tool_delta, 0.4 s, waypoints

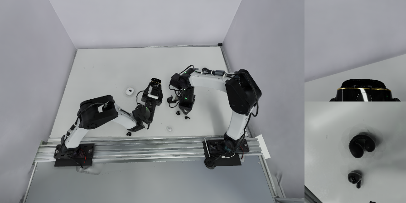R 178 811 396, 8 97 -24, 41 19 89, 29. L 2 693 481, 22 -17 96, 96 23 -18, 54. Camera 876, -1 87 49, 100 2 0

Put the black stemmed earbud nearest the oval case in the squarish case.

R498500535498500499501 L500500500500500500489
